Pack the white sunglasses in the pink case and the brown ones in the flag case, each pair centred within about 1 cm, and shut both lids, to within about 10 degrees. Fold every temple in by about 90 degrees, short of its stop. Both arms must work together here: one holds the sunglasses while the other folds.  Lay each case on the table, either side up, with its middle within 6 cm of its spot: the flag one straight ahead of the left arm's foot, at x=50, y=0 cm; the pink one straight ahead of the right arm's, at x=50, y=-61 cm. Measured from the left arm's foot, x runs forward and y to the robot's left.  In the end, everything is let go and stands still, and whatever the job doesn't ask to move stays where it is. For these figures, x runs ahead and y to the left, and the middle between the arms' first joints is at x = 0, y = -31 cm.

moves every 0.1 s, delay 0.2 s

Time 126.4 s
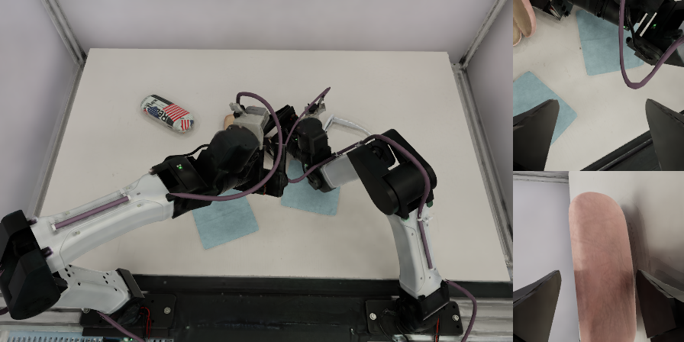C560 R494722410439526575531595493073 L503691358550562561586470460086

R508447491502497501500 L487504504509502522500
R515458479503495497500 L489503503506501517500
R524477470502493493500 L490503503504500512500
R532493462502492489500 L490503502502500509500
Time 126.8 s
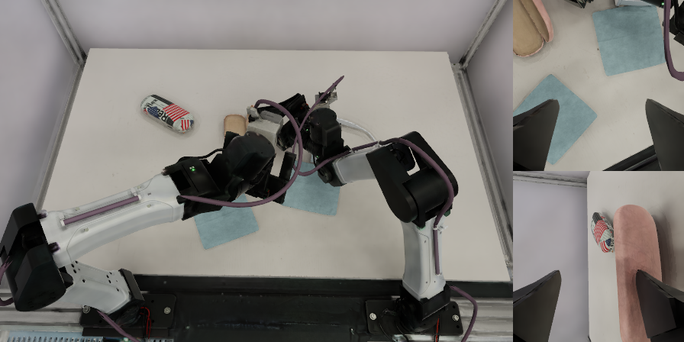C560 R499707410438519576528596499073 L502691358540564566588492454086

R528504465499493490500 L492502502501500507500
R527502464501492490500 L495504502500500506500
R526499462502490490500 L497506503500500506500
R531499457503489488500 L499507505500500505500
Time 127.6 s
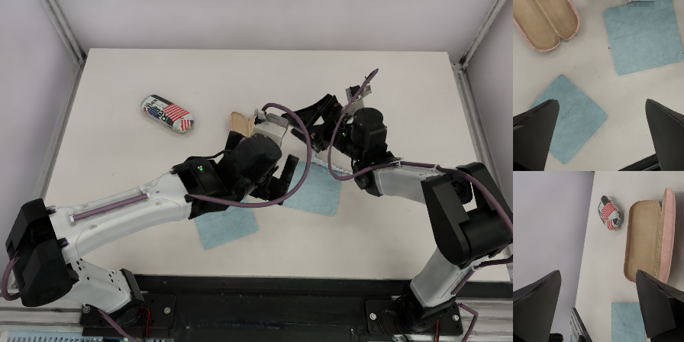C560 R516694396432516572538591516073 L501694359535565567589500454086

R526507462500491490500 L520512527
R524506461500490490500 L522506530
R523509458500489489500 L525501533502501497500
R527512453499488488500 L531500539502501496500
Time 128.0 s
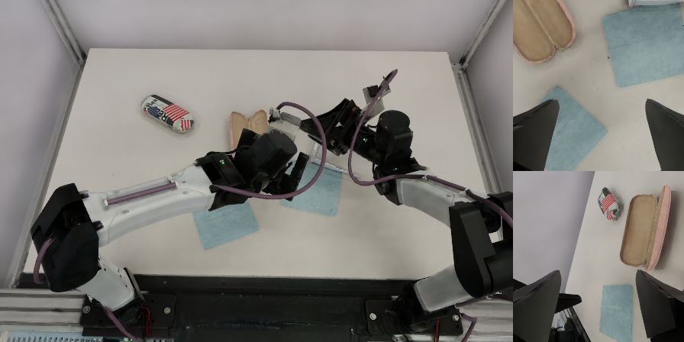C560 R524689388429515569544586526073 L506700365532567567589503454086

R522513459498491490500 L524502531501502498500
R519512458498490491500 L524504529
R517516456497489490500 L526502529
R522516452497488489500 L532500536
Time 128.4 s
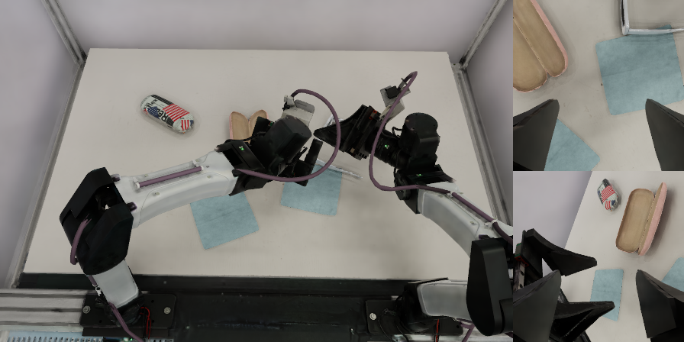C560 R532684380427516566549579536073 L514702374533566568589502455086

R512514452496486492500 L524503532
R503510445497482493500 L522508531
R493507436497476495500 L521509535
R496503432498475495500 L529509539
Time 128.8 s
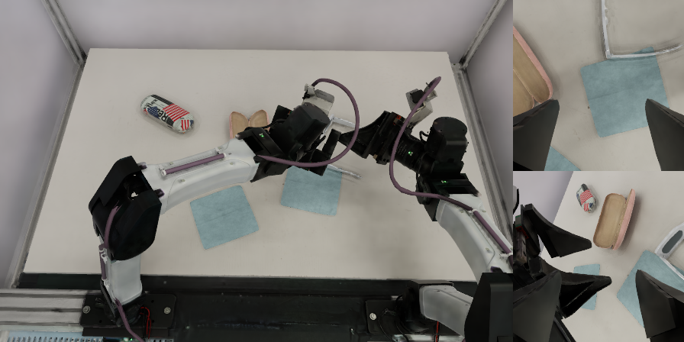C560 R545684378434520572560571535072 L524701380536565566587502451085

R503505448498483495500 L523508528
R505510462496488495500 L519507521
R500511471495489496500 L514507516
R499511476495490496500 L515507516
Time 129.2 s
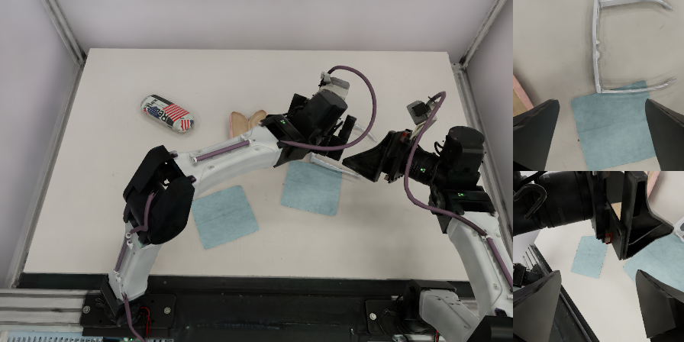C560 R545681363423522560557564551072 L534703391536564568588501453085

R498509480495493498500 L508509511498499502500
R498507482496494499500 L505512508497499503500
R498507483496494499500 L503510506497499503500
R499505483496495499500 L506507508
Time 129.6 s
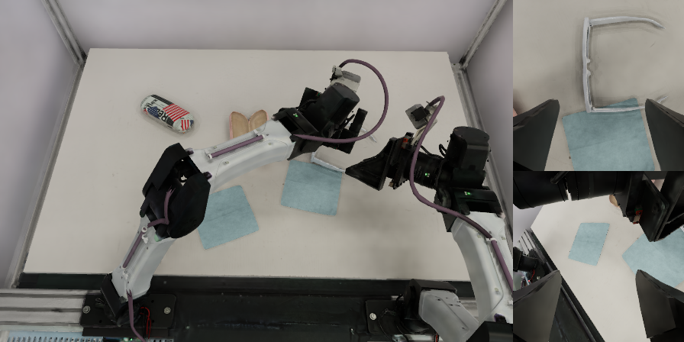C560 R545682359420525555557561555072 L540704395536563568588500453085

R499504484496495499500 L505507507
R498504485496496500500 L503508505498499502500
R498505485496496500500 L503509505498499502500
R498505485496496501500 L503509505498499502500
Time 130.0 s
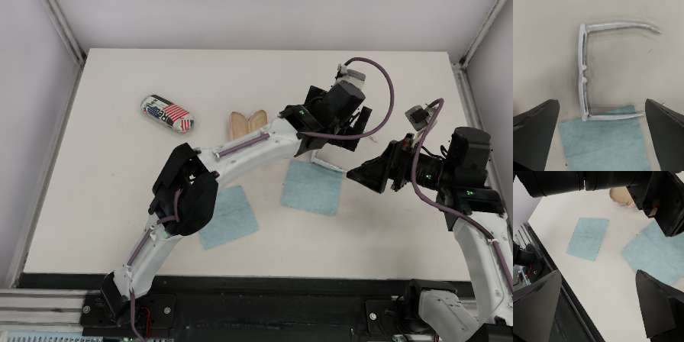C560 R546682358420526554558559557072 L543705397536564568588501453085

R498504485496496501500 L503508505
R498504487495496501500 L501507503498499502500
R497503487495496501500 L498506501498499502500
R497503488495497502500 L497505500498499502500
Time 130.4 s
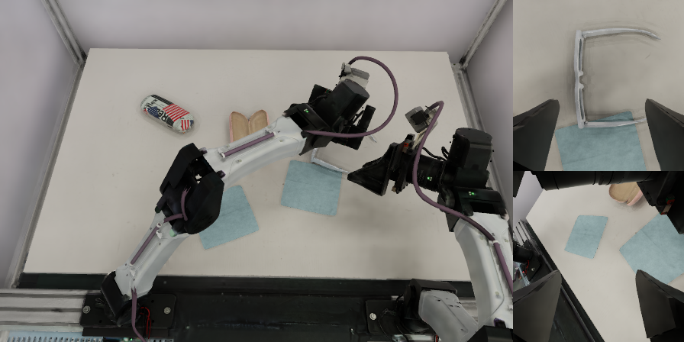C560 R546683357420527553558557558072 L545706399536564568588501453085

R497505489494497502500 L496505500
R497505490494498502500 L496505500
R498505492495498502500 L496505501
R499503495497499501500 L497505500
